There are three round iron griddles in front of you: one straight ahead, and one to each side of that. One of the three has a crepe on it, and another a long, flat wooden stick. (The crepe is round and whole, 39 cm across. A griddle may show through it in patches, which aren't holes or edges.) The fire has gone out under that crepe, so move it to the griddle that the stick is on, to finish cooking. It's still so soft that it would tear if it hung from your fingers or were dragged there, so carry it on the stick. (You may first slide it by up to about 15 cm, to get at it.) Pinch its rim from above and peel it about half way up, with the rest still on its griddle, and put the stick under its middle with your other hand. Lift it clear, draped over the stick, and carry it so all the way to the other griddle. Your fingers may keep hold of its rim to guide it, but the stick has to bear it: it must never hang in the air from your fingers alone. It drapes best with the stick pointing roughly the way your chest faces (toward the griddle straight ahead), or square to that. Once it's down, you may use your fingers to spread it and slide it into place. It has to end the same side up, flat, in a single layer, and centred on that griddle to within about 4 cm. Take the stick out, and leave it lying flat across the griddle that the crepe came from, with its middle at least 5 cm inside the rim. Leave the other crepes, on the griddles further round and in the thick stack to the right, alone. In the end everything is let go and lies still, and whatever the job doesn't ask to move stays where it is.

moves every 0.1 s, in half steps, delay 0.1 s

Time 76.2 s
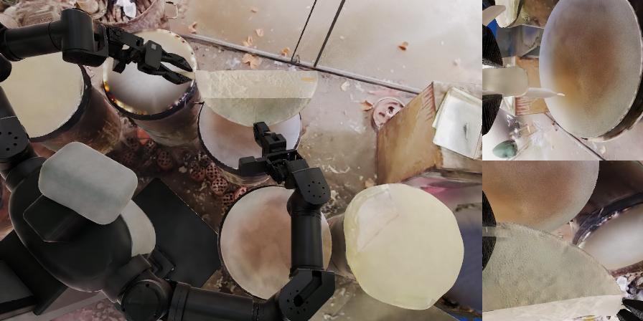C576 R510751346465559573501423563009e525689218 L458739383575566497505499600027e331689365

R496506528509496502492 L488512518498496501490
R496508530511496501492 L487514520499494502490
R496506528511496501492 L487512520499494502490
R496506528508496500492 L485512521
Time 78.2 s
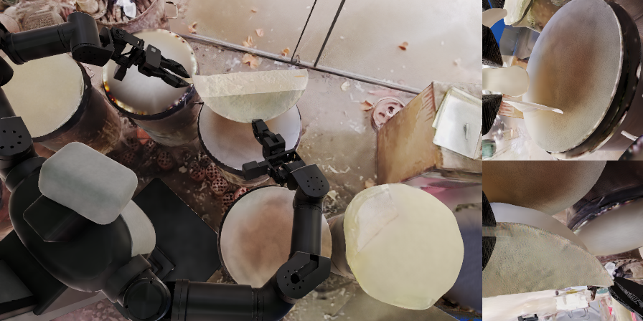C576 R509759352459546579497413550009e524696225 L454754385576563486497525597027e331693364

R498508471492500500492 L498530471486500502490
R499504475492500500492 L499530473486500502490
R500500477 L498530471488502501490
R499502475494500500492 L496530472488502501490
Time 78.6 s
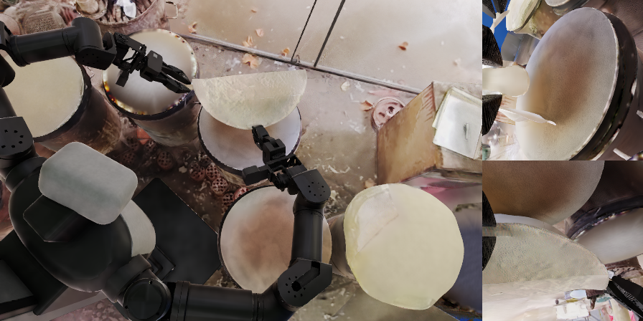C576 R509760346459550576497416553009e525695222 L454758381576562481497532595027e331695364

R501504473492500500492 L496530472486500502490
R501500481 L498524478488500501490
R501502481494500500492 L498524478490500501490e501518496
R500502479490500501492 L499526473492500500490e499518496
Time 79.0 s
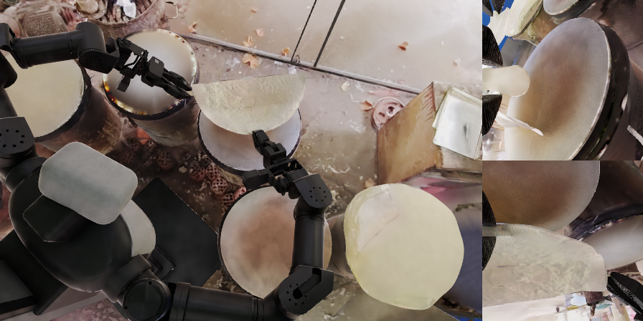C576 R509760342459554574496418557009e525694218 L454762377576560477498539592027e332696364

R500500479490500501492 L498528470490502501490
R502500477489500499492 L498524470490502501490
R502502477489500499492 L499526469490500501490
R502502477491502498492 L498528471490500501490
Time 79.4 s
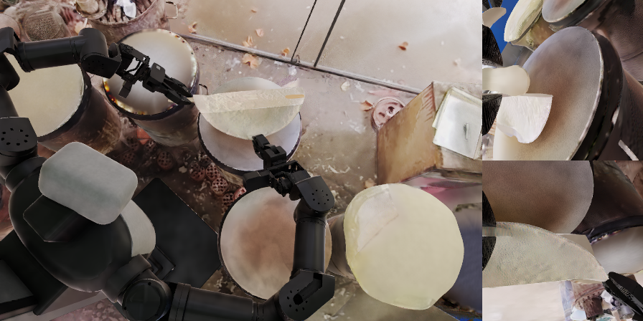C576 R510760337459559569496423563009e525692216 L454766372576559473498544590027e332699364

R500502477489502499492 L498526470490502501490
R499502482492500500492 L498520478492500500490
R500498492 L498520478
R498500494 L497524474
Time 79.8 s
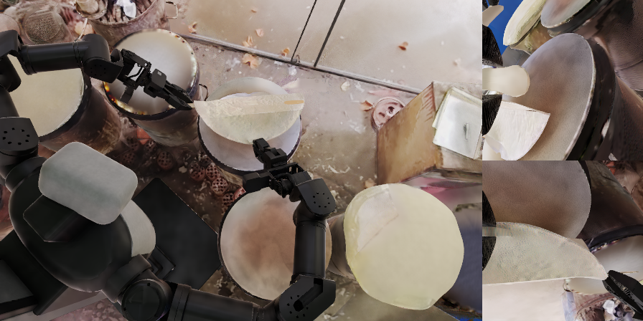C576 R510760334460563566495427568009e525690214 L455769369577557471498548588027e332700364

R498498494496500501492 L497526468
R498496494 L497526468497502503490
R499494496 L497524468
R499498496 L498524465
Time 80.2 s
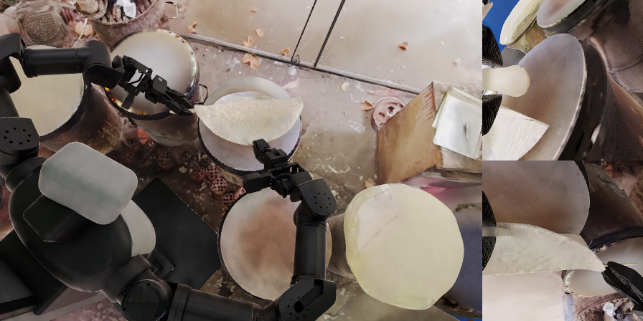C576 R510760333460564565495428569009e525690213 L455773365577557471497548587027e332702363

R499498496498500501492 L498526465496502501490
R499496496 L496526464
R499496498498502501492 L497518474
R498494499 L497518474
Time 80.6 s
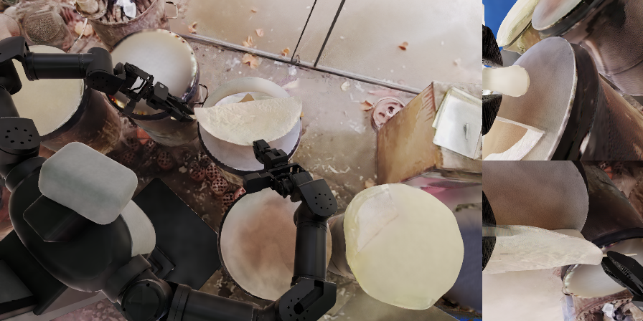C576 R510759332460565564495428570009e525690213 L455777360576557470498549587027e332703363

R498490501 L498520471
R501486502 L496524464
R501486504 L496524464
R499484504 L498524463
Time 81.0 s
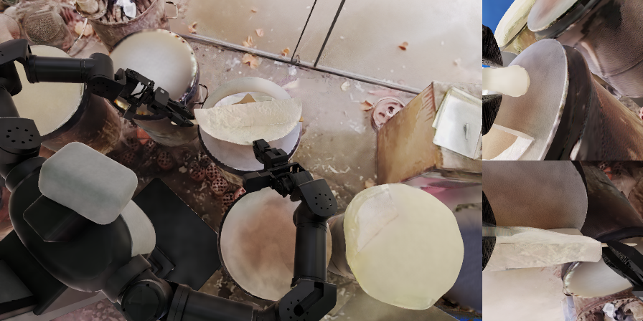C576 R510757332460566564496429570009e525689212 L455779357576557470498549587027e332704362

R499484504 L498524463
R499482504 L495524462
R499484504 L496524464
R499488502 L496518472
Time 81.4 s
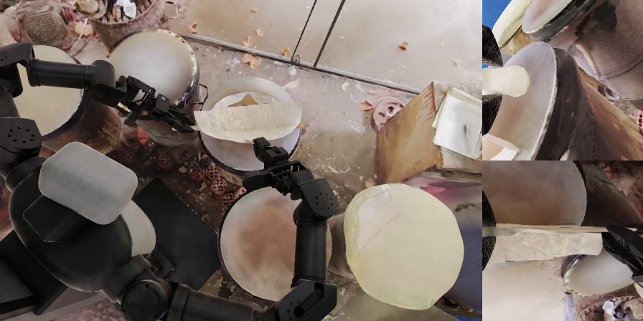C576 R510755333460566564496429570009e525688212 L456783352577557470498549587027e332706362

R499492502 L497516474
R499494504 L497516474
R500494506 L496516470
R500494506 L496516472
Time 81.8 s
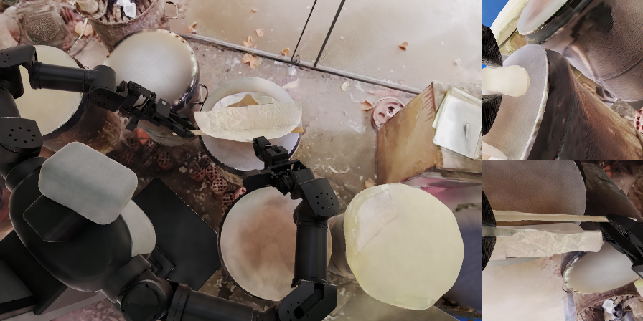C576 R510754333460566564496429570009e525688212 L456785349576557470498549587027e332707361

R500494506 L497514474
R500496506 L495514474
R500496506 L495512476
R499496504 L495512476
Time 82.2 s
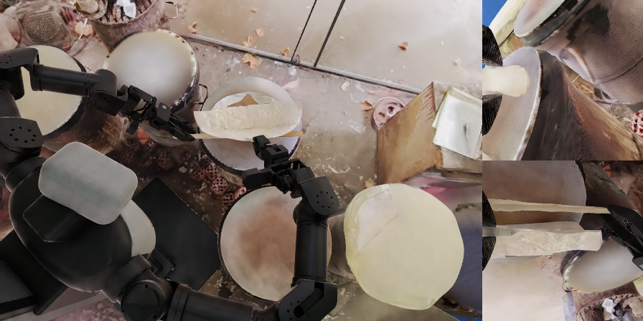C576 R510753334460566564496429570009e525687213 L456787346576557470498549587027e332708361

R501496504 L496512478
R501496504 L496512478
R499496504 L496510480
R499496504 L496510480
